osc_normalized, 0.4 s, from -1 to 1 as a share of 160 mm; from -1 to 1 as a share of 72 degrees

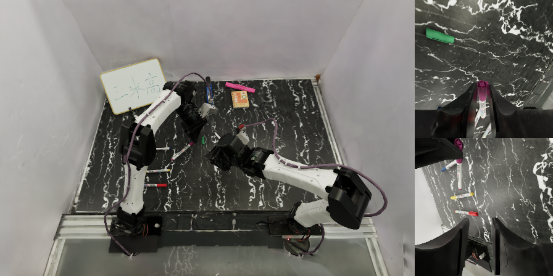R 226 13 141, 58 46 -67, -26 -68 -69, 30. L 333 77 102, -21 -46 -86, -81 -40 42, 13. Camera -170 0 954, 51 3 -86, 0 -100 -3

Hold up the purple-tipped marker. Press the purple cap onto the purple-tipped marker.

[0.002, 0.000, 0.000, 0.001, 0.003, 0.002, 0.32, 0.240, 0.500, -0.208, 0.210, -0.191, -0.270, 1.00]
